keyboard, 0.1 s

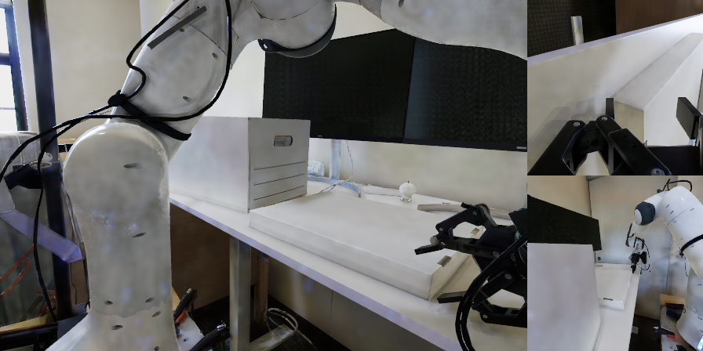R 242 203 376, -49 55 68, -32 -83 45, 62. Camera 248, 0 18 98, 100 -2 0

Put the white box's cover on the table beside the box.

> d2 r17 s3 k1
